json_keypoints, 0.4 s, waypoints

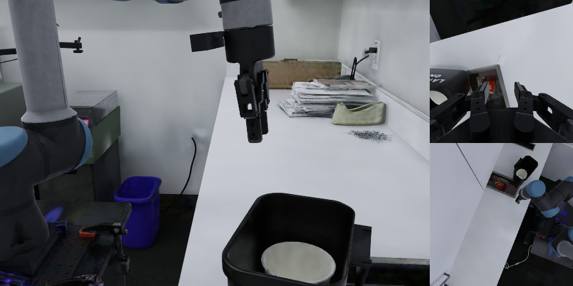R 496 -122 218, 12 -7 -99, 28 96 -3, 42. Camera 437 -780 409, -1 95 -31, 100 1 0
{"arm": {"points": [481.6, -114.1, 336.8, 487.6, -152.1, 219.0, 505.0, -92.3, 217.0]}}

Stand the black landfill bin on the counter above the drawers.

{"arm": {"points": [554.3, -260.0, 347.5, 541.3, -296.4, 229.7, 561.8, -237.5, 225.8]}}
